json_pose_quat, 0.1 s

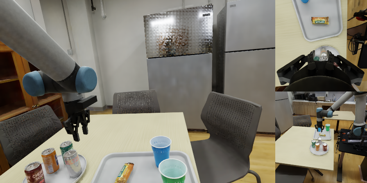R 483 97 195, 1 0 -100, -100 3 -1, 47. Camera -19 -339 503, 92 31 -24, 29 -95 -10
{"arm": {"position": [0.483, 0.097, 0.195], "rotation": [0.001, -0.695, 0.719, -0.004], "gripper": 0.047}}

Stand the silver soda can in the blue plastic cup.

{"arm": {"position": [0.469, 0.148, 0.173], "rotation": [0.001, -0.718, 0.696, -0.004], "gripper": 0.085}}
